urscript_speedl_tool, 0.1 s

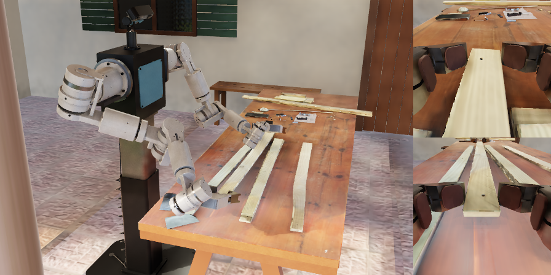R 71 852 1659, 37 34 86, 91 3 -40, 21. L 383 856 2478, 25 35 90, 96 3 -27, 22. Camera 888, 0 34 94, 100 0 0

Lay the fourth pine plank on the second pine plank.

speedl(in_tool([0.007, -0.002, -0.004, 0.00, 0.00, 0.00]), a=5) # right
rq_move(228) # right
speedl(in_tool([-0.001, -0.005, -0.002, 0.00, 0.00, 0.00]), a=5) # left
rq_move(226) # left
